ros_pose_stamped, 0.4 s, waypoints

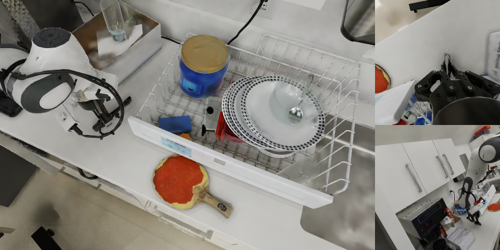R 662 37 34, 1 0 -100, 16 99 0, 29. Camera 534 -411 718, 37 30 -88, 64 -77 1
pose: {position: {x: 0.6615, y: 0.0369, z: 0.0344}, orientation: {x: 0.080, y: 0.997, z: -0.001, w: 0.005}}
gripper: {position: 0.0294}

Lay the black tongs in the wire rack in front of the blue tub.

pose: {position: {x: 0.6668, y: 0.0236, z: 0.1794}, orientation: {x: 0.124, y: 0.992, z: -0.003, w: 0.013}}
gripper: {position: 0.0000}
